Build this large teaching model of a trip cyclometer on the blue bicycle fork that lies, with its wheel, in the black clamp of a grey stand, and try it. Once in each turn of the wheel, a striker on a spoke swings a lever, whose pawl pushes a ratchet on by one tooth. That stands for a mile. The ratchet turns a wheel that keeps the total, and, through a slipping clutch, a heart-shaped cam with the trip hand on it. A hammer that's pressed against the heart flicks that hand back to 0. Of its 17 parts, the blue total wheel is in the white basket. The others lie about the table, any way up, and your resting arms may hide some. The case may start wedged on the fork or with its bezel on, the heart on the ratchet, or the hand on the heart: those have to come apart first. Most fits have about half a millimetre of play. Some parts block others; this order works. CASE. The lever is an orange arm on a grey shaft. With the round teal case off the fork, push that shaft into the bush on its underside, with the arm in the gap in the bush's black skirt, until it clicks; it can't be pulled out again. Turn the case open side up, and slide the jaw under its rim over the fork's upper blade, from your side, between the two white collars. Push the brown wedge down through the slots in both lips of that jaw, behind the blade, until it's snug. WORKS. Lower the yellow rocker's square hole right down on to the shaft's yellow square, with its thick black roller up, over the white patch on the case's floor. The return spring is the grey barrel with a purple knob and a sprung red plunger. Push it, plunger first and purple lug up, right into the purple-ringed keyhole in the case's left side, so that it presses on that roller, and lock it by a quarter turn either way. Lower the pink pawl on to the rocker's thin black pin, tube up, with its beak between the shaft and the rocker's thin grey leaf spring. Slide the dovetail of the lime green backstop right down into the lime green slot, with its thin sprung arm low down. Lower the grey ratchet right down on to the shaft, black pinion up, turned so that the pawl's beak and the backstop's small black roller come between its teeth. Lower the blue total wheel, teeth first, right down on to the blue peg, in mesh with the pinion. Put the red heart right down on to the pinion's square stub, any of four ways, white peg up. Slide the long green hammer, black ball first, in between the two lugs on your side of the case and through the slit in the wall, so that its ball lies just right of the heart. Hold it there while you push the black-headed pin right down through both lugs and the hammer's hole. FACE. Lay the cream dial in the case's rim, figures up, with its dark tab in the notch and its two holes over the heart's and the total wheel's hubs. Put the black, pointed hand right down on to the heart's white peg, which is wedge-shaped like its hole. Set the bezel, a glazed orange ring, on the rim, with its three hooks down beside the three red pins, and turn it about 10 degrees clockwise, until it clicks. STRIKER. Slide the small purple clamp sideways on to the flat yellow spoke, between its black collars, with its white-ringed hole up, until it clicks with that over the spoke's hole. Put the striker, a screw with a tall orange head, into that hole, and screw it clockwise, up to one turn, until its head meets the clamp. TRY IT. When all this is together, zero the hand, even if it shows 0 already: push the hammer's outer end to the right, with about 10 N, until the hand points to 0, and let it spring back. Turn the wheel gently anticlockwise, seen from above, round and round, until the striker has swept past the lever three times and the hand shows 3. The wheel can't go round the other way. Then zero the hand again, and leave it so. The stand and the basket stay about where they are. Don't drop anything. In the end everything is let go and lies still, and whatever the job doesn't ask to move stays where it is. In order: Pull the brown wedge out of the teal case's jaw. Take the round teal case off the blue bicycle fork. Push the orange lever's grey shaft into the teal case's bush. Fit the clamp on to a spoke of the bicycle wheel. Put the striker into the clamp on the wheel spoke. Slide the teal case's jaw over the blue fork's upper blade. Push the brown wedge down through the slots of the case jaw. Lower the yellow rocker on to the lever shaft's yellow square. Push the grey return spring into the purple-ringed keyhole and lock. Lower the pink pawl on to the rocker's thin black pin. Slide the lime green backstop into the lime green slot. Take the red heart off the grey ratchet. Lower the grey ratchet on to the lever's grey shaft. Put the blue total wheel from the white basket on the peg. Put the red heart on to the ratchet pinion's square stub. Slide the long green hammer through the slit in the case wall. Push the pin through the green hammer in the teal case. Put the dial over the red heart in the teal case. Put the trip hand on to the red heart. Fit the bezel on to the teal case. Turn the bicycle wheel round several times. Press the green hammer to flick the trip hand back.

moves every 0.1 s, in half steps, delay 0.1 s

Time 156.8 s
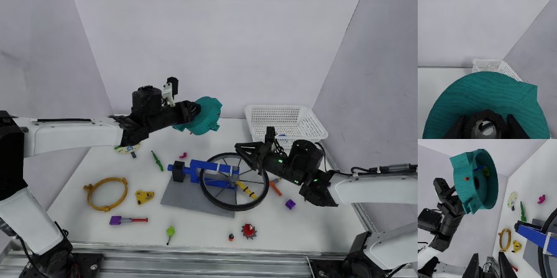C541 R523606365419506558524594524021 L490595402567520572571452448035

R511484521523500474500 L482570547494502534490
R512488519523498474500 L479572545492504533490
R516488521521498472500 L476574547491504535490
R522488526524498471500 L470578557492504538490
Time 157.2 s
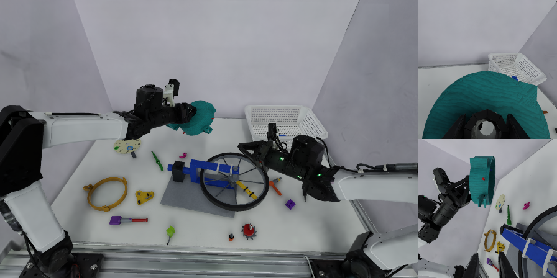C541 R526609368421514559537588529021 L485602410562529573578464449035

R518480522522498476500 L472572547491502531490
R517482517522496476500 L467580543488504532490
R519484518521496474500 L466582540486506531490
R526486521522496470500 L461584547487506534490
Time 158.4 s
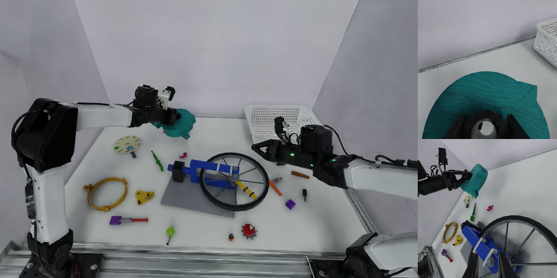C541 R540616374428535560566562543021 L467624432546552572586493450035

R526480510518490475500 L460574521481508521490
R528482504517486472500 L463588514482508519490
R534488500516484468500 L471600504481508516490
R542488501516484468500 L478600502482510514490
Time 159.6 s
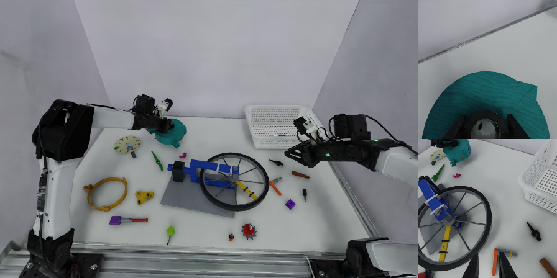C541 R569620370441560553574515565021 L458642439540561568585503447035

R520484452507466481500 L498544482487504501490
R514480456508470486500 L497538484489502502490
R510478463506474489500 L496524488491500501490
R507478471507478494500 L496510494
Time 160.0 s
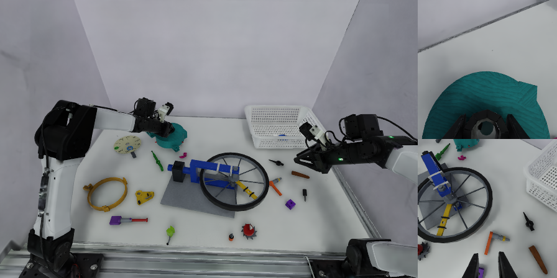C541 R574620363441566547566505575021 L458648437541564564584501445035

R505478476506482496500
R504478478506484496500
R503476480506484496500
R503474482505484498500
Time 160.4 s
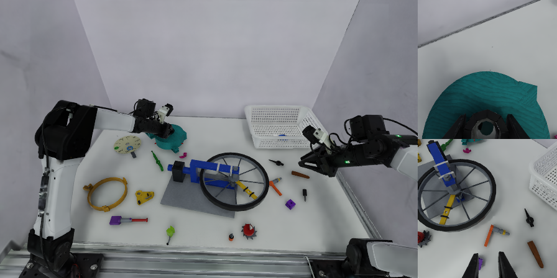C541 R576620360441568544562503578021 L457648437541565564584501445035

R500476487504488500500
R497478490504490501500 L502494501
R494480493504492501500 L501494503
R493478497504492501500 L501494503
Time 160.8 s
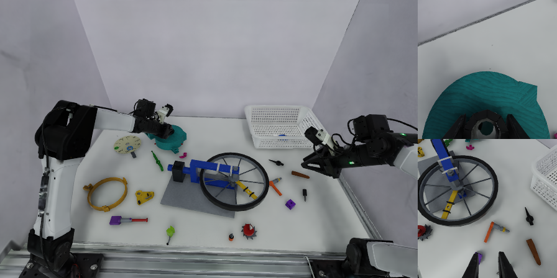C541 R577620358441569543560502580021 L457648436541566563584500445035

R492478499504494501500 L501494503
R494476500503494503500 L501494503
R494480500503496503500 L501494503
R494490498 L501494503
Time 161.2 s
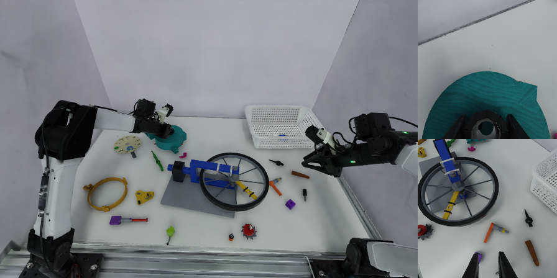C541 R577617358440567543558500582021 L457648436541566563584500445035

L501494503
L501494503
L501494503
L501494503
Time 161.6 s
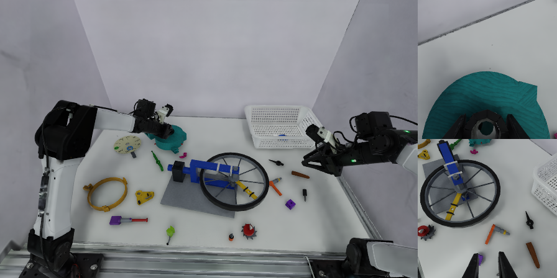C541 R577617358439567542557501582021 L457648436541566563584500445035

L501494503
L501494503
L503500503
L506506502
L507510503503500499490
L507510503
L506516502
L506524502
L506524502
L504526500
L503526499
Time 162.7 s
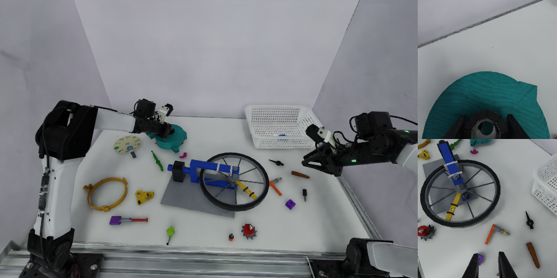C541 R577617358439567542557501582021 L457648437542564564584500446035

L503522499
L503522499
L503522497
L501520496
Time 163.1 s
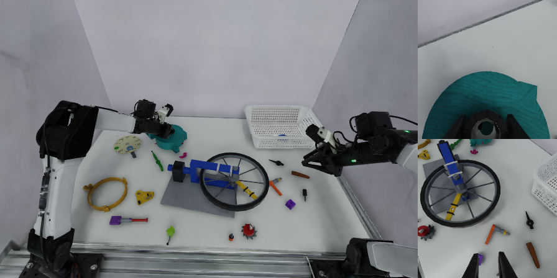C541 R577617358439567542557501582021 L458649437542564564584500446035

L500516496
L499508497
hold
hold
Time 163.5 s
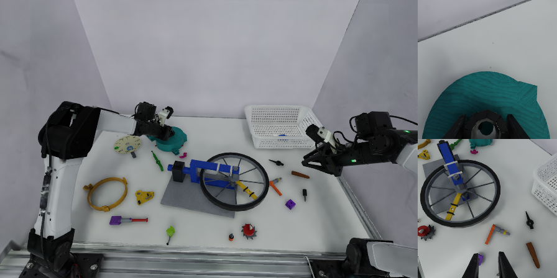C541 R577617358439567542557501582021 L457651437541565564584500446035

hold
L501500498502500501516
L501500498500500500516
L501500498500500500515
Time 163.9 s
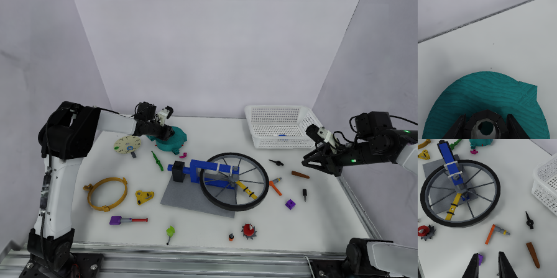C541 R577617358439567542557501582021 L457651437541564565584501446042

L500504496
L499508491
L499510491
L493502485
L487496478
L479480466
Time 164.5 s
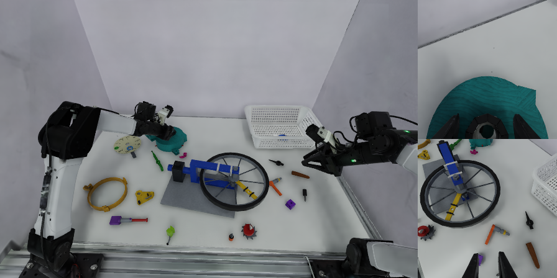C541 R577617358439567542557501582021 L458651438542563566584501446049

L472458460
L469426458
L469410458
L473432469
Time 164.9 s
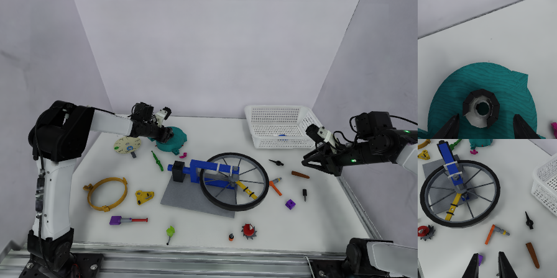C541 R577617358439567542557501582021 L456648432541565564584500446049

L478464479
L483494487
L485510488493502502500
L486510491
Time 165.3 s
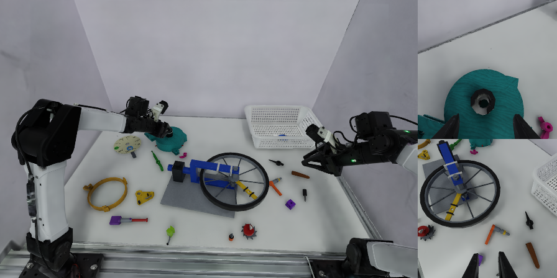C541 R577617358439567542557501582021 L454640430541562566584501446049

L486506492
L488502493
L493500495
L499494497
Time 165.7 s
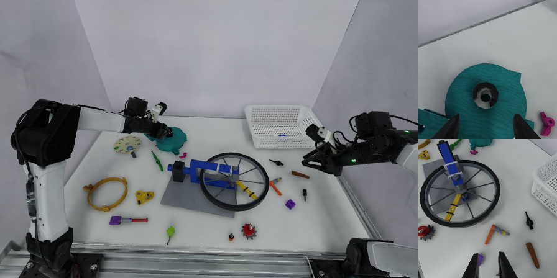C541 R577617358439567542557501582021 L452642429541565564585500447049

L503490499
L504490500
L502488501
L502492501
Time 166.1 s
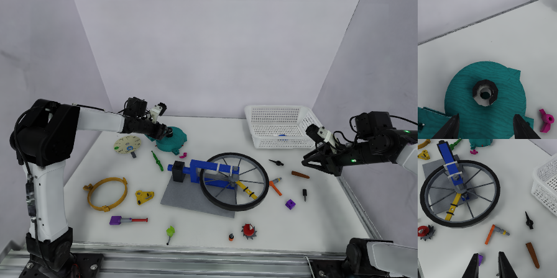C541 R577617358439567542557501582021 L452642429542565564584500446049

L502496501
hold
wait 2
R498514512502488490500
R498526523503476482500
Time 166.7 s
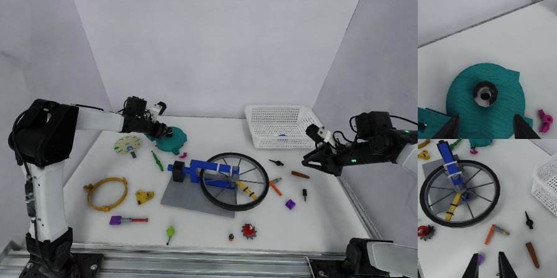C541 R577617358439567542557501582021 L452641429542564564584500445049

R498538533505464474500
R496532539511456470500
R493528536516450470505
R492530531516448470505
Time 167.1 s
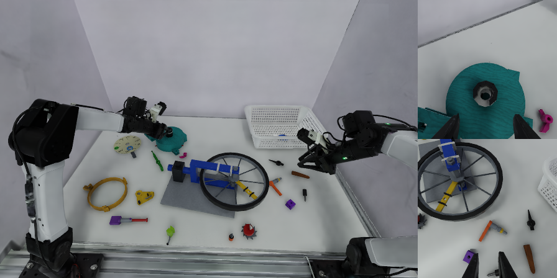C541 R577625363441574533546497589022 L452641429542564564584500445049

R493536525513446471506
R492540521511446472500
R493542519508444473500
R492544516508444473500
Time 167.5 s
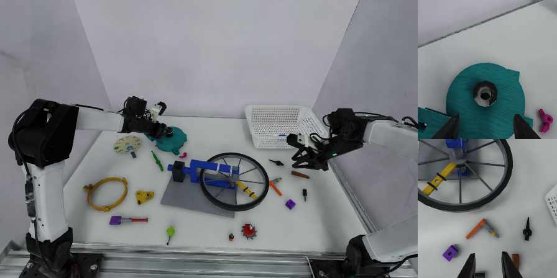C541 R577632369445580522523489597028 L452641429542564564584500445049

R492546514507442477500
R492548510506442479500
R493550508505442481505
R492552505503442482505
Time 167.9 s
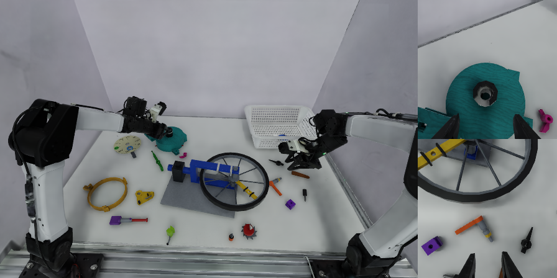C541 R576641373449585511497485599029 L452641429542564564584500445049

R491548501502442484500
R492542499501448485500
R494534493500454489500
R495526490499462491500
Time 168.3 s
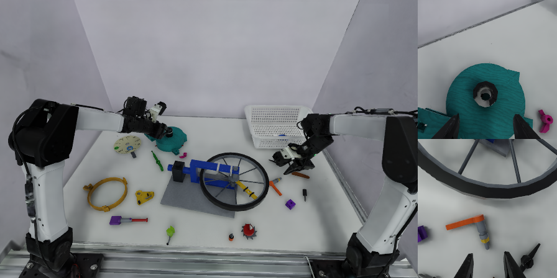C541 R575650376454589501473485595032 L452641429542564564584500445049

R495518490498468493500
R496514488496474494500
R496510488495478496500
R496510488495480496500
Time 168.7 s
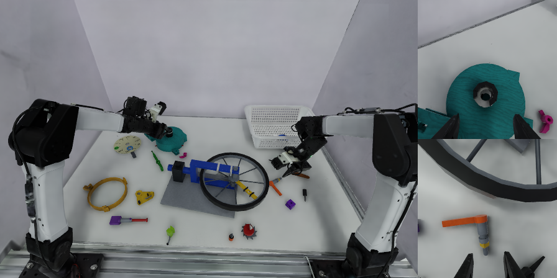C541 R575655377458591496459485590032 L452641429542564564584500445049

R497510486495480496500
R494510487495480496500
R496504488494484498500
R496498488494488498500
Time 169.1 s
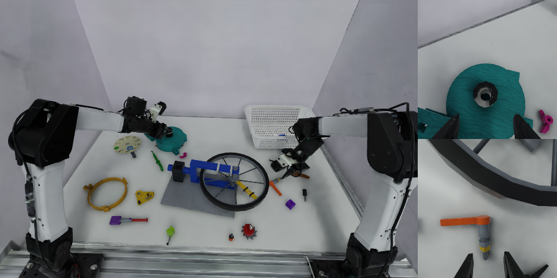C541 R575658377459591493454486588032 L452641429542564564584500445049

R499492487494492498500
R499490487494494498500
R497490486494494500500
R497490486494494500500
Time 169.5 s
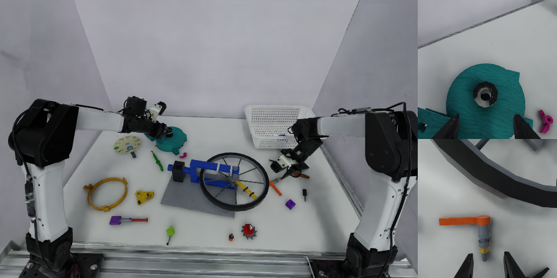C541 R575658377460591493452486587032 L452641429542564564584500445049

R497492486494496500500
R499496487494496500500
R500498489
R500500494
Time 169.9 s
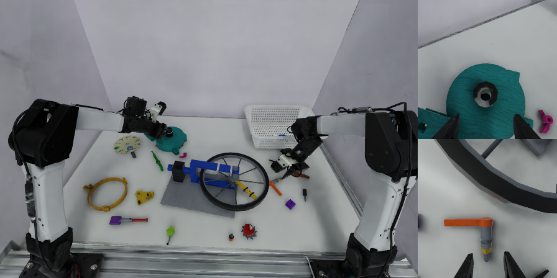C541 R574657375460591490450487586032 L452641429542564564584500445049

hold
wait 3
R496510500
R492520499
R487528500
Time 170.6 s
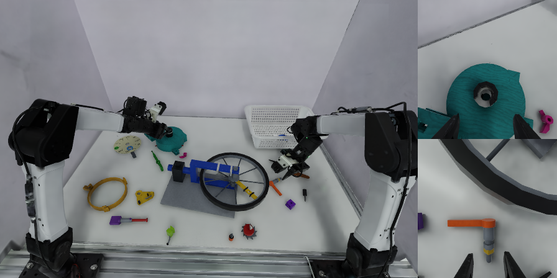C541 R574657375460591489449489585032 L452641429542564564584500446049

R484536498
R488532498
R493526497
R496518500
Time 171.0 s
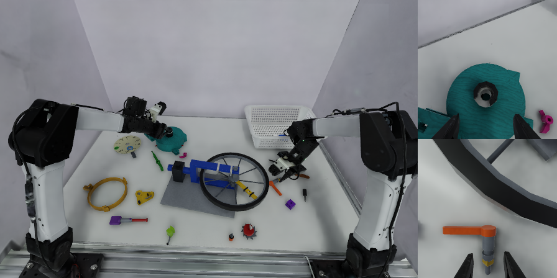C541 R572660374461591488448489584032 L452641429542564564584500446049

R498514499
R497516497
R495520496
R496522494
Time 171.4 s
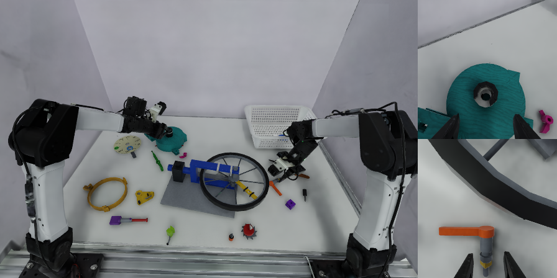C541 R572661375461591489448488584032 L452641429542564564584500446049

R494522493
R494522493
R493522495
R493522495
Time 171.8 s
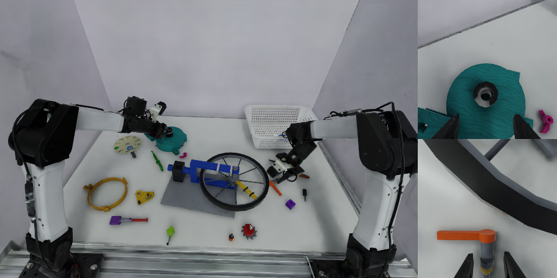C541 R571663375461591489448488584032 L452641429542564564584500446049

R495522496
R495522496
R495522496
R495518496
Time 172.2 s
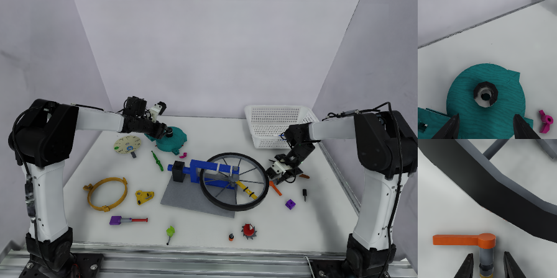C541 R571664374461591489448488584032 L452641429542564564584500446049

R497514497
R499512497
R500510496
R500510496
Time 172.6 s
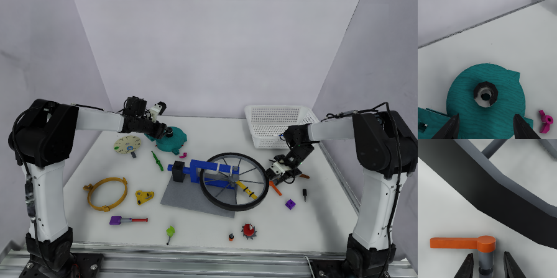C541 R570665374461591489448488584032 L452641429542564564584500446049

R500508496
R500504500
hold
hold
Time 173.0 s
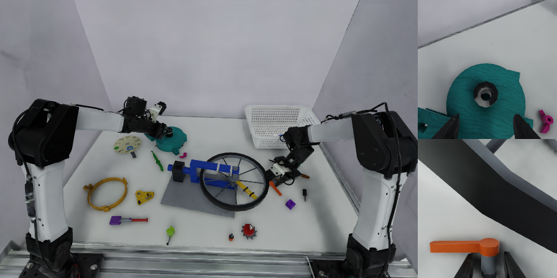C541 R570666374461591489449488585032 L452641429542564564584500446049

hold
hold
hold
R499498497500500500468
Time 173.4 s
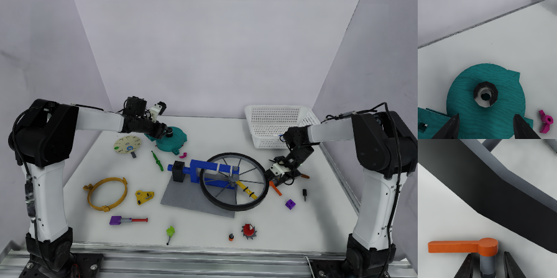C541 R570667374460591489450488586032 L452641429542564564584500446049

R499498497500500500468
R499498497500500500482
R500498500500500500486
R498498499500500500486
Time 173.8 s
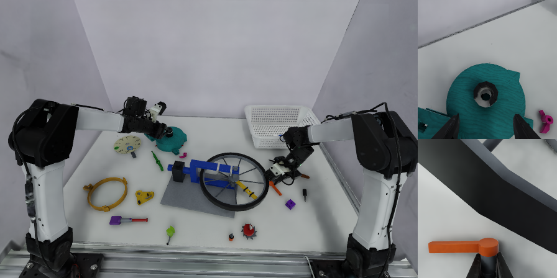C541 R570667374460591489450488586015 L452641429542564564584500446049

R498498499500500500486
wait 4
R501464503 L529476475499494487500
R502430505 L560452448498490471500
R504410523502504501490 L573436431497488463493
R504394546507508503490 L582406430503490458494
R507394560511512504490 L574388445508488456495
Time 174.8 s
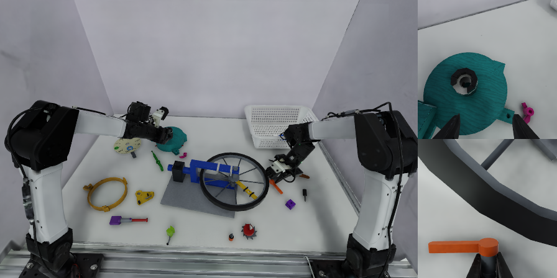C541 R570661375461591488450489586015 L459642420545565562585491448046

R509422540506510502490 L544408469507488464500
R496430533503514503490 L539424464503488465500
R486430531503516503490 L541434453498488465500
R474422540507520505490 L547432439495490462500
